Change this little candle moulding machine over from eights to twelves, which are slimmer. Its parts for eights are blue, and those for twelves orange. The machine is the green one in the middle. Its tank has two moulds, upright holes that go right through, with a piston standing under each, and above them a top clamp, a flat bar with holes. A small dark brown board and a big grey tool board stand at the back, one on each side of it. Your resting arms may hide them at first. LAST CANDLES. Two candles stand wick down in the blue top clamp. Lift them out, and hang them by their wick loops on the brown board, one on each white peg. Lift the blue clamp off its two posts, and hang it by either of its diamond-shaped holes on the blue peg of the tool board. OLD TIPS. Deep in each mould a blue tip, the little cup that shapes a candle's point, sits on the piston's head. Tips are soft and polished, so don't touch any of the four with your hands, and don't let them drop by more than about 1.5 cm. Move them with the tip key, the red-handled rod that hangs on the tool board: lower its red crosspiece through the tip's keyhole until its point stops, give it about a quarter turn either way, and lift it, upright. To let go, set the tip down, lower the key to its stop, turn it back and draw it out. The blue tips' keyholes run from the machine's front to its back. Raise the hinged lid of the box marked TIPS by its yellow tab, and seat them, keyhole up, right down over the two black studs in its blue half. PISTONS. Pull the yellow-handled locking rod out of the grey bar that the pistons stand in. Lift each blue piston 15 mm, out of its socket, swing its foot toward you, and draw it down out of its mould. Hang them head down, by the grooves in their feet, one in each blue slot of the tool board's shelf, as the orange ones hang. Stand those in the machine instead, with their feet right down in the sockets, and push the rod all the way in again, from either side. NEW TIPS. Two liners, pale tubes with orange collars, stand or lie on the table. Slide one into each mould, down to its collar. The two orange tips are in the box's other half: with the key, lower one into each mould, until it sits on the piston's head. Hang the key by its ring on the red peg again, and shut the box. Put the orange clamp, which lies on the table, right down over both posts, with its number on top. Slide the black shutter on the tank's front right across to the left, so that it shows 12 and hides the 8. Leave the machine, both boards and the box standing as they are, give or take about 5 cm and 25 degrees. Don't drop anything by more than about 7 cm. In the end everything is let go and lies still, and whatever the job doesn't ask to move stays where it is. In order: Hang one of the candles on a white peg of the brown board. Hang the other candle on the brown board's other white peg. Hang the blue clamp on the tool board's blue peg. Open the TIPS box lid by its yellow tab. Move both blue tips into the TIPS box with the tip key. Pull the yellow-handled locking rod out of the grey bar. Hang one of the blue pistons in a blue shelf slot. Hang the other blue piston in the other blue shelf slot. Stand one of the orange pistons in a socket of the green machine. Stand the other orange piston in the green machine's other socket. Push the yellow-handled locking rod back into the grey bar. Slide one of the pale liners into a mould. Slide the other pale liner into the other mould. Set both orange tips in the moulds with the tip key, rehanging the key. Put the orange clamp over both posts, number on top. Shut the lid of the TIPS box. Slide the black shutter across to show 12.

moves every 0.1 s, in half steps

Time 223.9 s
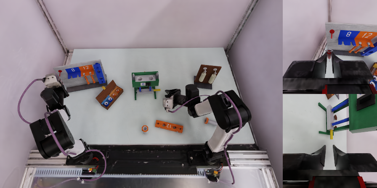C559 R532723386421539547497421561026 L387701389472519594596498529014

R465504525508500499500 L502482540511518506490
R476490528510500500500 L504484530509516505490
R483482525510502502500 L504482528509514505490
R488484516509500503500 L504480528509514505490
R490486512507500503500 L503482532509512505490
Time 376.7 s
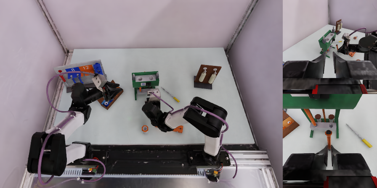C559 R512727375489540591599500512010 L473682373585501553553499415025

R506480538510512500491
R501480536510510500491
R501480536510510502491
R498480529509508503491
R497482521509508503491
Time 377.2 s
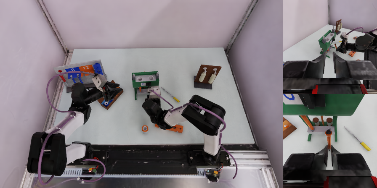C559 R513727379492538592600499510010 L473682373585501553553499415025

R496482517509508503491
R496482515509508503491
R496482515507508503491
R496482515507508505491
R500484512507508503491
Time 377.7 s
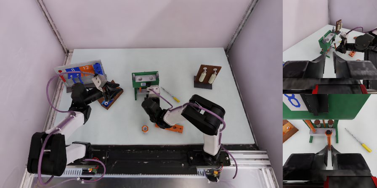C559 R512726380491537592600500509010 L473682373585501553553499415025

R505490507506506501491
R509496503504506499491
R506498501
R506500499
hold
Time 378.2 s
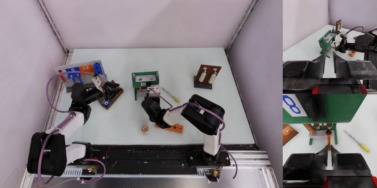C559 R513725381494535594600500506010 L473682373585501553553499415025

hold
hold
hold
R500504498
R500504498
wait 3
R501502506
R500500514
R497498521
R496494527498500500491
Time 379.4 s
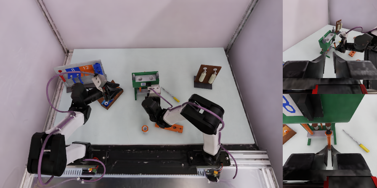C559 R514725382495535594600499505010 L473682373585501553553499415025

R488490530
R484488531496496503491
R486492528494494501491
R490498526492494499491
R492502517494494499491
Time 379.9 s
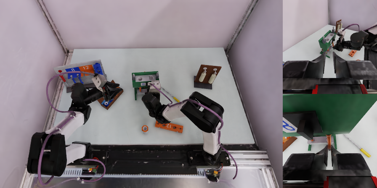C559 R513723388496535594600502504010 L473682373585501553553499415025

R491502509493492497491
R490504501495492497491
R490502501496494499491
R492500501496494499491
R492500501496496499491
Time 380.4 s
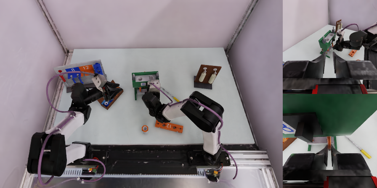C559 R513724388495536593600501505010 L473682373585501553553499415025

R492492503498496498491
R495484507502498500491
R497478507
R499474506506500501491
R499468506509500503491
